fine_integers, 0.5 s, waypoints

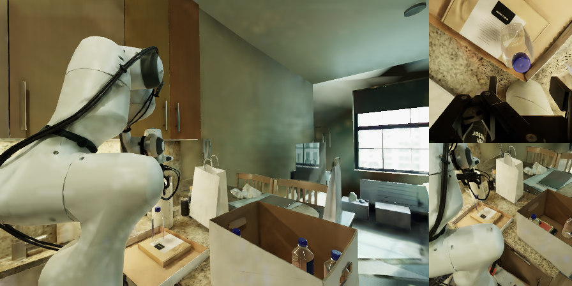R 454 437 285, 12 8 -99, -55 84 0, 60. Camera -105 -348 547, 81 59 0, 59 -81 -2
45448,43658,28521,-8569,28805,575,5979

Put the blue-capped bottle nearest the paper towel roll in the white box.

46035,45324,20074,-9667,28188,838,6021
